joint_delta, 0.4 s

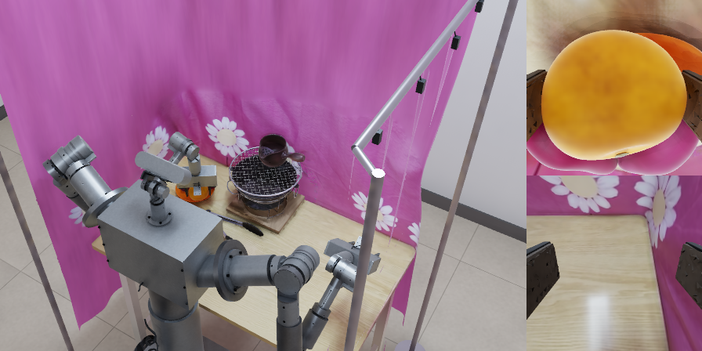R joints 75 -104 -52 -147 34 83 -6, 369 -448 217, 79 -1 -62, -1 -100 0, 78. L joints 58 115 81 100 18 -111 -43, 445 264 39, 25 18 -95, -59 81 0, 78. Camera -920 -880 1811, 61 38 -69, 53 -85 0

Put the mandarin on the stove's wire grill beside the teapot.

L502500501498499503499495
